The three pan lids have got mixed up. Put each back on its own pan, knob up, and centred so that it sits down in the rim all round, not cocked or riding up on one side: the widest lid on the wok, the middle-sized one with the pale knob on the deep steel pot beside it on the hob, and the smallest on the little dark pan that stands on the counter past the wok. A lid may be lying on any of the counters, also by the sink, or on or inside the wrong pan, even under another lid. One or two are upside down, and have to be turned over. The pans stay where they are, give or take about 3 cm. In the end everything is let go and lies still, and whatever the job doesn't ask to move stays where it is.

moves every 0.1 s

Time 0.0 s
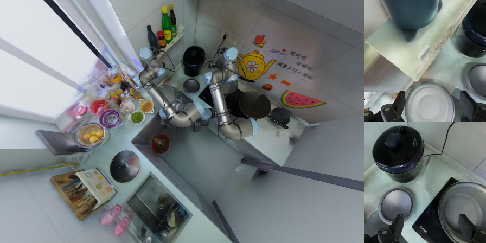C576 R572696426499587549600501499088 L441699433504587549600499493088

L506509496502498497500
L512519492503496493500
L524538484506493486500
L531550479508491482500
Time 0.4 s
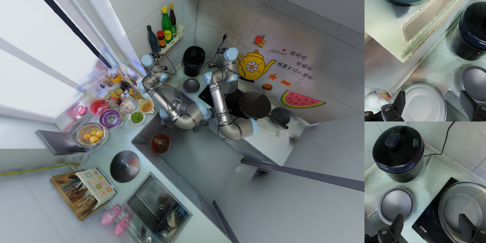C576 R572696426499587549600501499088 L447709429511584553599488499088

L537560480507491480500
L537561486504494481500
L537563494498499482500
L536563499495502484500
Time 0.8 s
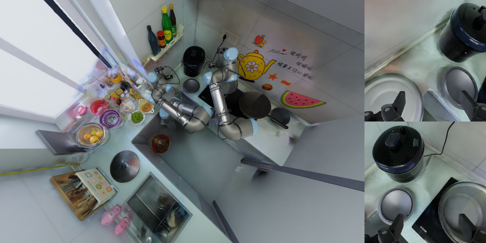C576 R572696426499587549600501499088 L460732425527578557593464504088

L537564508490506485500
L536565513488509485500
L537564519484511484494
L537562522482511483494
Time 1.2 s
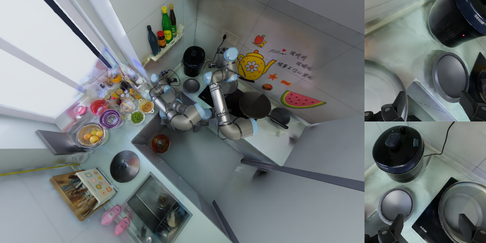C576 R572696426499587549600501499088 L474755430548578539585447502085

L538558527479511482470
L536555530478511481475
L528540525482508485469
L519527518487506489486
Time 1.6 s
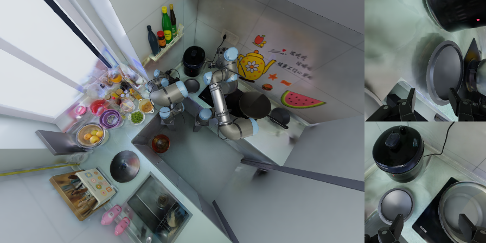C576 R572696426499587549600501499088 L485773438567573514573432507057

L509511509494503495493
L503505504497501498500
hold
hold
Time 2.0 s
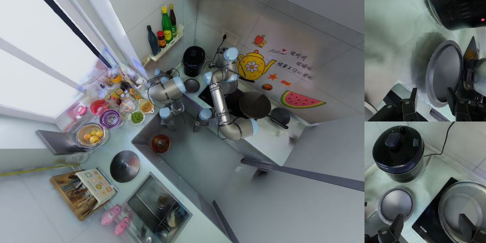C576 R572696426499587549600501499088 L487775441570571509570429510051

hold
hold
L504505501501502498500
L509510502501504495500
L520522504501508489500
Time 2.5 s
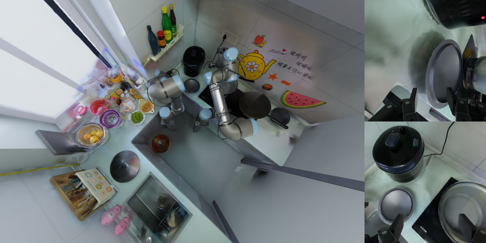C576 R572696426499587549600501499088 L489778441573568507567426506051

L526531506500511486500
L529532505500510488500
L527526504500506493500
L525519501501502497500
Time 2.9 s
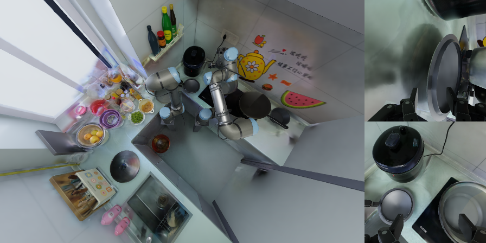C576 R572696426499587549600501499088 L498787443581558499558419500051

L523517500
L517512499
L512508500
L505503500
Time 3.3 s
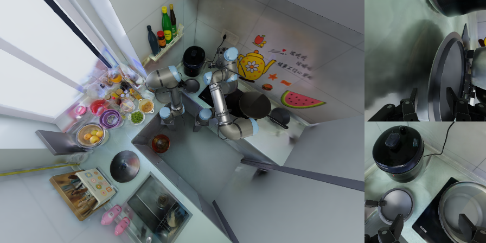C576 R572696426499587549600501499088 L505792443582557499557418499051

L502502500
hold
hold
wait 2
L500500500499500500460
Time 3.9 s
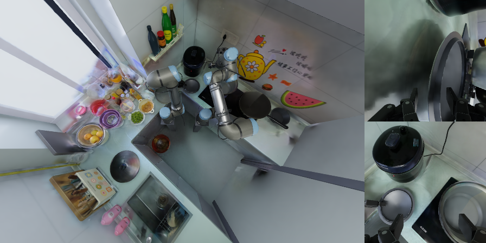C576 R572696426499587549600501499088 L505793443582557499557418499051

L500500500500500500460
L500500500500500500460
L501500500500500500467
L500500500500500500481
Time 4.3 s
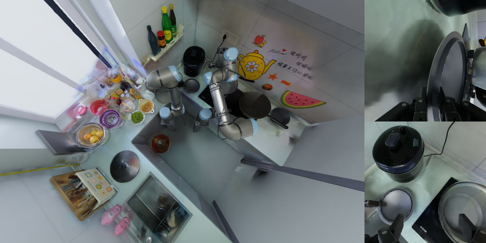C576 R572696426499587549600501499088 L505793443582557499557418499020

L500500500500500500480
L500500500500500500480
hold
hold
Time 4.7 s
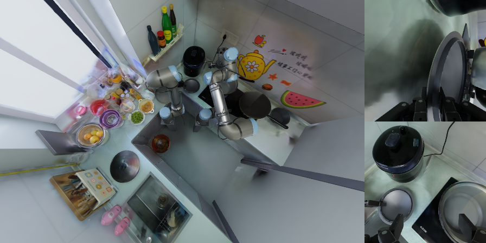C576 R572696426499587549600501499088 L505793443582557499557418499020

hold
hold
L500493499
L501486499500500502490
L501473499500500503490
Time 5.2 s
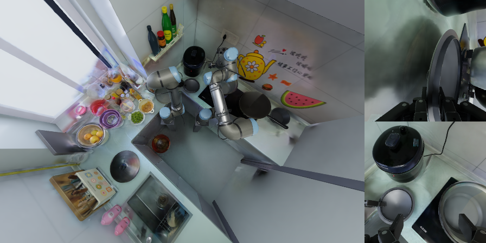C576 R572696426499587549600501499088 L505789442581558499558419500020

L502465499500500504490
L501468499500500503490
L501477499
L500490500
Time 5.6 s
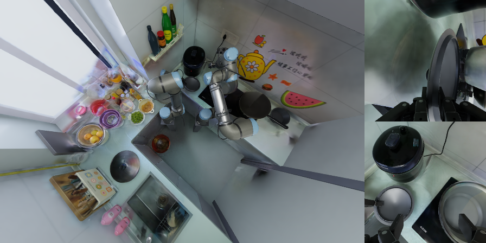C576 R572696426499587549600501499088 L506780442579561499561421500019

L501495501
hold
hold
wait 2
R500505500499505501500 L502489497502501505490
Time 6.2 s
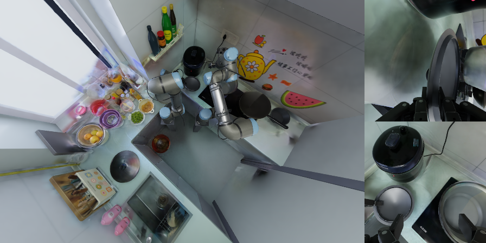C576 R572696426499587549600501499088 L506779442579561499561421500019

R500510499498511502500 L504478494504502510490
R500521498496522504500 L509458488508506517490
R500526496495530505500 L512446485511509521490
R500529496494535505500 L514442482515515522490
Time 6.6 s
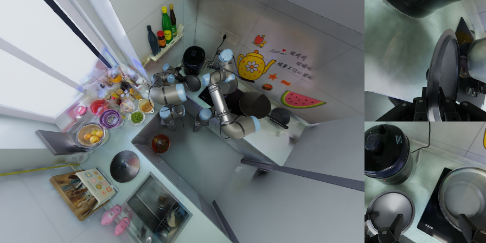C576 R572702426507589545597505475088 L509766438567574500574434489019

R501526496493535503500 L514447483517519520490
R501523496492535501500 L514456484518526515490
R501520496491535499500 L514460484519530513490
R500516495490535497500 L513466485519535510490
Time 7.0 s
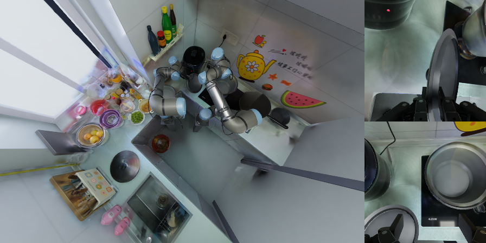C576 R572711424522593529576503435088 L514749432550587501577457453019

R500514495488534496500 L513467485520536510490
R500511496486534497500 L513470487520537508490
R500510496485533497500 L513470486522536508490
R500507497484533498500 L514472487523536507490
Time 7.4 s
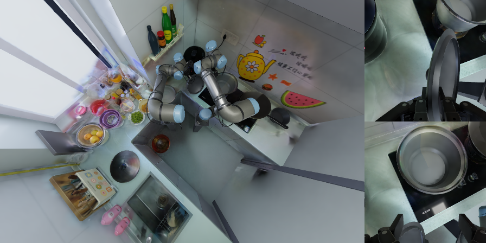C576 R572716422533594496536484408088 L519736427540592505544486411019

R499506497484532499500 L515473487524535506490
R500504498483532501500 L516475489526533504490
R499503498482532502500 L517475489527532502490
R499501499481532503500 L517478489529531500490
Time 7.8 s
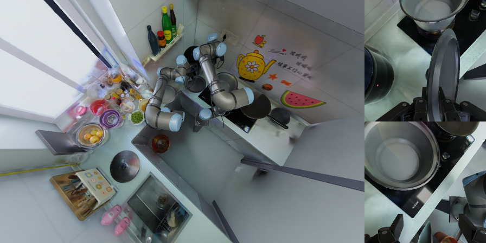C576 R572717421524590463497463407088 L526727423541589519503519402019

R499501500481532503500 L518479489529531499490
R500501501482531505500 L519481489530531498490
R499500502482531506500 L520481489530531497490
R499499504483530508500 L520482489531530496490
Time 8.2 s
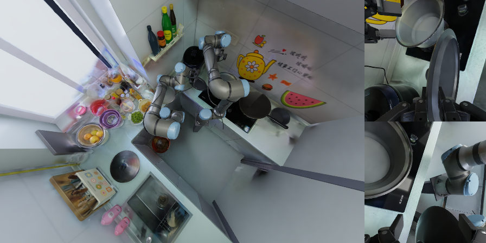C576 R571717421498579438466441426088 L533720419554578533468555423019

R499498506483530509500 L520481489531530495490
R500498507484530512500 L520482489530529495490
R501497508484531513500 L519482490529529496490
R501496509485530514500 L514487492522522497490
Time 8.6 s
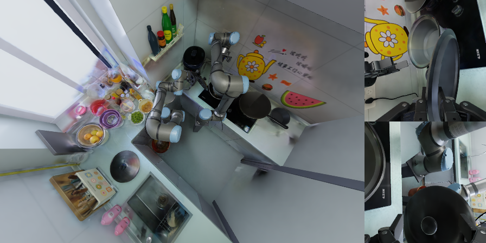C576 R571716423466564431454425453088 L539714415570562536452577459019

R501496510486529513500 L509490494516515498490
R501497508490522510500 L504496497507507499490
R501498506493515507500 L501499499503503499490
R501499503497507504500
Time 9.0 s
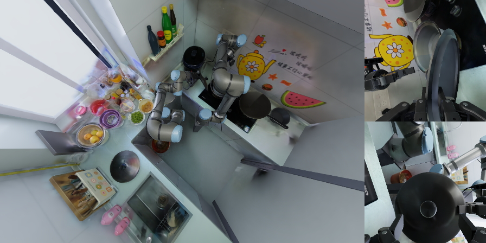C576 R572715426437547438455413479088 L542711414576556534449583477019

R500500502498503502500
hold
hold
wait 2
R493506495500500501492
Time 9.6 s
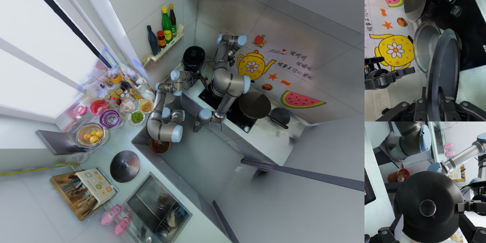C576 R571715426436546439456412480088 L542711414576556534449583477019

R485512490499500502492
R474519484499500503482
R470521482499500503489
R472518484500500502485
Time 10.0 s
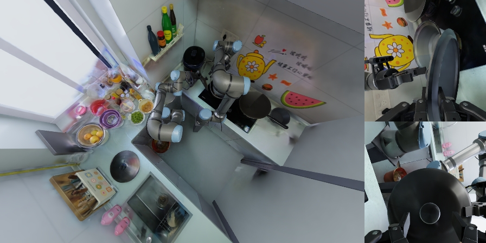C576 R564721422434543438459411481070 L542711414576556534449583477019

R477513487500500501494
R484507492500500500494
R489505494
R495502498
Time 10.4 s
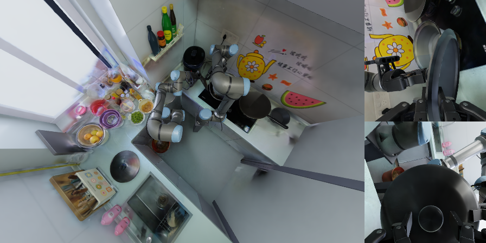C576 R557725418434543438459410482064 L542711414576556534449583477019

R498501499
hold
hold
R500500499500500500460
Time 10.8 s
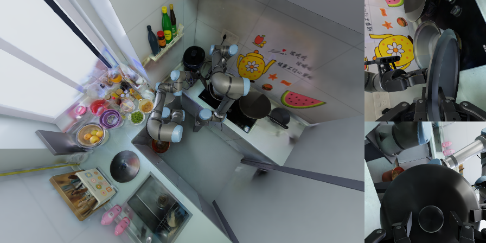C576 R557725418434543438459410482064 L542711414576556534449583477019

R500500499500500500460
R500500499500500500460
R500500500500500500460
R500500500500500500460
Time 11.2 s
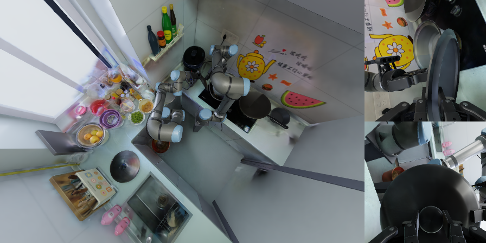C576 R557725418434543438459410482041 L542711414576556534449583477019

R500500500500500500460
R500500500500500500460
hold
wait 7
L500500500500500500534
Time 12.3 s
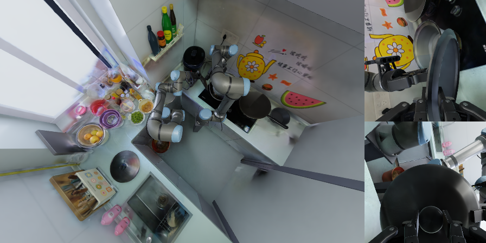C576 R557725418434543438459410482041 L542711414576556534449583477019

L500499500500500500534
L500499500500500500534
L500499500500500500523
L493493497500500500510
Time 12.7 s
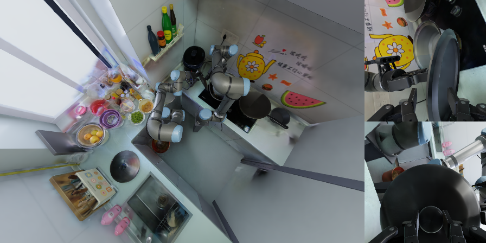C576 R557725418434543438459410482041 L541711413576556534449583477053

L486486494
L471476495499498501500
L461472497498496502500
R511497499503497497490 L447480516494489504513
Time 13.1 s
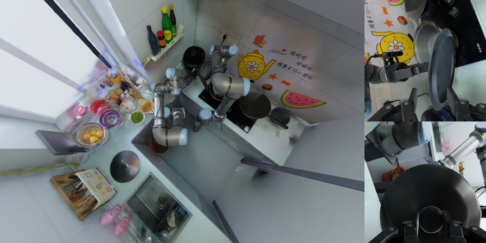C576 R557725418434543438459411481041 L530703413574558535449582473053

R522495498507494494490 L441492532491483505513
R545490496514489487490 L436501545488479506522
R561488495518486482490 L437502546487479506511
R572487492520484480490 L438503546487480506520
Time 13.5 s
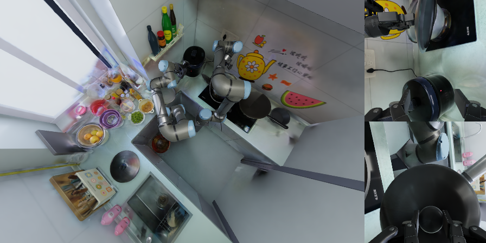C576 R574722416453563439449424460041 L507703428559569543453572449074

R572489491519484481490 L439503545488480506511
R572492487517486484490 L453502534491485505513
R572494486516487485490 L467501524493489504500
R571497483514488487490 L485501511497495502500
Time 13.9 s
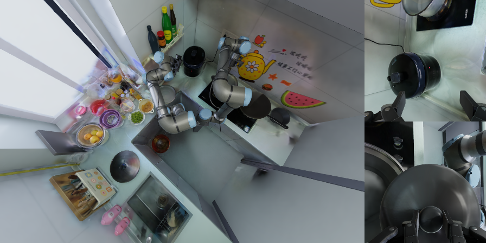C576 R601719411479583449445446436041 L492703440547577544459563434088

R570499481513489487490 L493501504
R570502478511491489490
R570503476510492490490
R570505475509493492490
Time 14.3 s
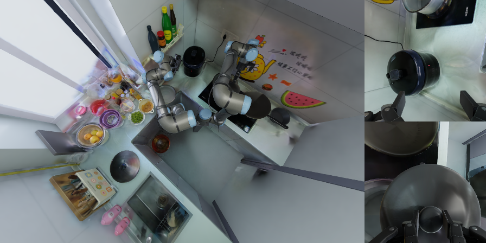C576 R623720404495591458446462425041 L491703440546577545460563433088

R570506474509493492490
R569507473508493492490
R569506473508493492490
R569506472507494493490
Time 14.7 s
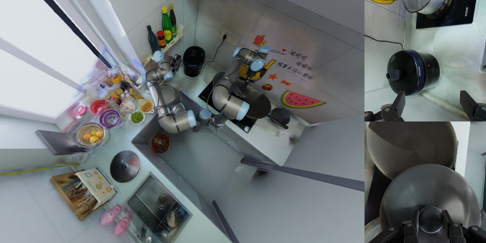C576 R649722395508595468450476417041 L491703440546577545460563433088

R569507472507495493490
R568509471506495494490
R568509470506495494490
R567509469505495495490
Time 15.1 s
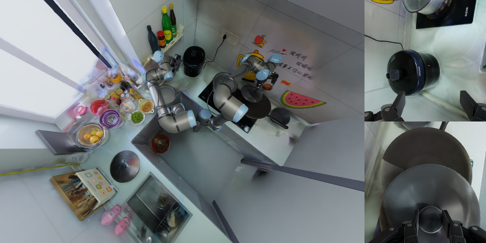C576 R674725384517596478454488412041 L491703440546577545460563433088

R566509469504496495490
R566510469504496496490
R567509468504496496490
R565510468504497496490
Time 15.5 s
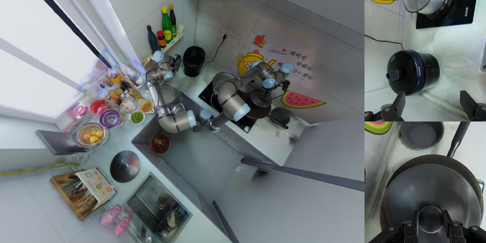C576 R698728372524596484459495409041 L491703440546577545460563433088

R563510469504497496490
R548508477503498497490
R534505483
R515502493
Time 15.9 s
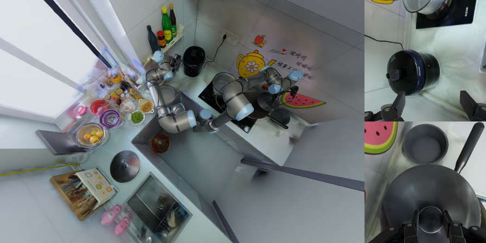C576 R717731362528595488461500408041 L491703440546577545460563433088

R507501497
hold
hold
R512501496500498500490
R522502492500497500490
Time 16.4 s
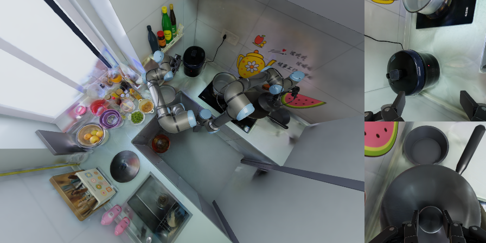C576 R720732361528595489462500407041 L491703440546577545460563433088

R545505483500494500490
R559507477500492500490
R571509472500491500490
R570509472500491500490
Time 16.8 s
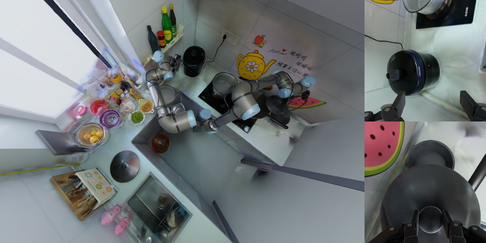C576 R742734353529595492472500404041 L491703440546577545460563433088

R570509473500491500490
R570509473500490500490
R569511473500491500490
R568512473500491501490
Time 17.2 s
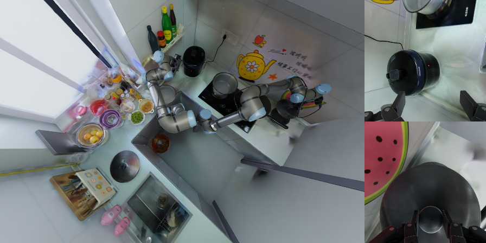C576 R768737343530595495483500401041 L491703440546577545460563433088

R555521478500493501490
R543530482500494501490
R523545490500497500490
R513553494
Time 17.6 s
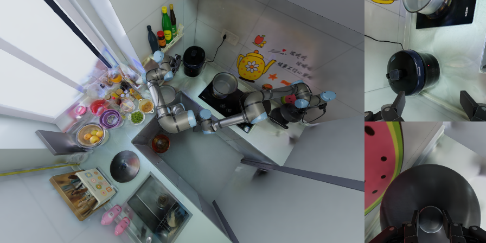C576 R782746337530595497490500401041 L491703440546577545460563433088

R502560498
R501559499
R499557499
R500552499
